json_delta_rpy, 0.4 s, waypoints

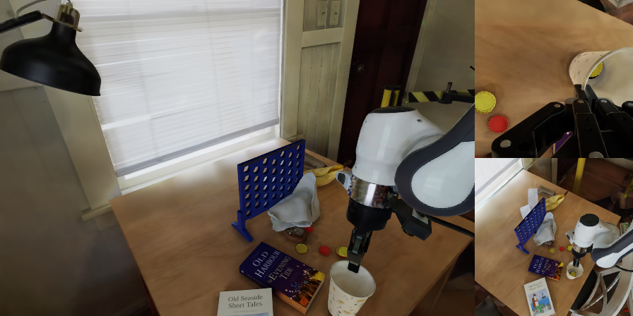R 411 65 108, 2 16 -99, 15 98 16, 6. Camera 444 526 605, 41 -78 -47, -90 -43 -6

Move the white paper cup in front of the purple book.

{"arm": {"position": {"x": -0.4, "y": 1.4, "z": -6.1}, "rotation": {"roll": -0.6, "pitch": 0.3, "yaw": -0.3}, "grip": 0.00}}
